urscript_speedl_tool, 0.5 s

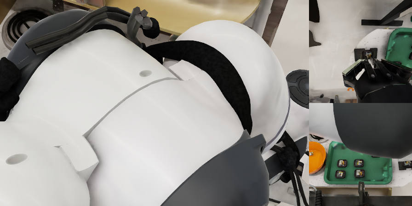R 208 924 339, -1 100 0, -95 -1 30, 17. Camera 954, 0 88 48, 100 0 0

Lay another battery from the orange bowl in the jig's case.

speedl(in_tool([0.001, 0.001, 0.003, 0.00, 0.00, 0.00]), a=5)
rq_move(97)
